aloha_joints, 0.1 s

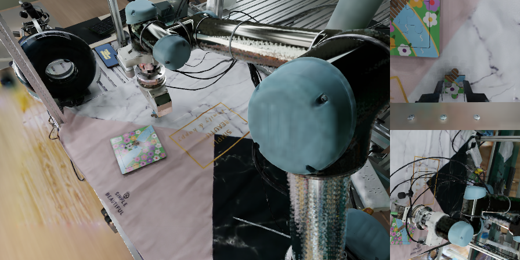R joints 0 -63 83 -110 -91 -82, 655 106 31, 0 0 -100, 99 -15 0, 28. Camera 128 376 696, 46 -39 -80, -63 -78 3
[-0.005, -1.104, 1.446, -1.924, -1.580, -1.423, 0.25]

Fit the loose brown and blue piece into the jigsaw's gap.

[-0.003, -1.112, 1.427, -1.898, -1.582, -1.421, 0.20]
